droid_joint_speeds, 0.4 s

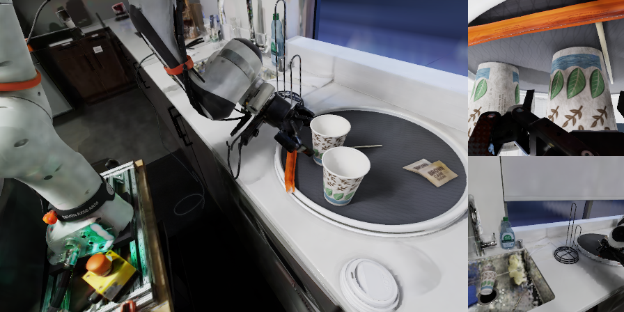R joints 11 18 -15 -132 -105 143 145, 585 -141 265, 49 -66 -57, 80 60 -1, 84. Camera 264 -495 676, 19 71 -67, 90 -40 -16

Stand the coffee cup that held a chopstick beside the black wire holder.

[-0.03, 0.04, -0.01, 0.05, -0.02, 0.04, -0.01, 0.01]
